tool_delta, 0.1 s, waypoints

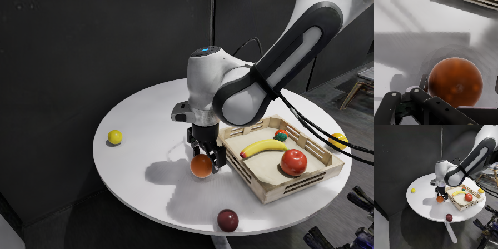R 42 488 501, 2 100 0, 58 -1 -82, 88. Camera 531, -2 56 83, 100 3 0

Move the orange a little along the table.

R494493520501498501500
